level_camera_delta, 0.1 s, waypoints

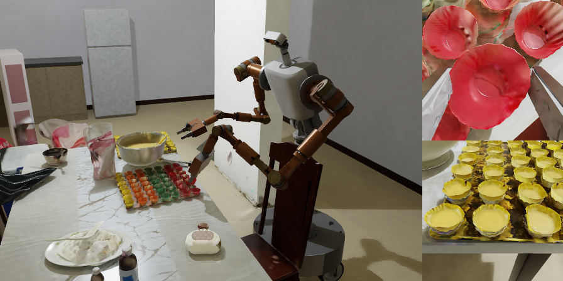R -187 772 2211, -88 36 -31, -34 -2 94, 84. L -87 793 1638, -40 90 15, 38 1 93, 40. Camera 857, 0 34 94, 100 0 0

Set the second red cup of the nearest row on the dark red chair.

R499501502 L501494493501500501498
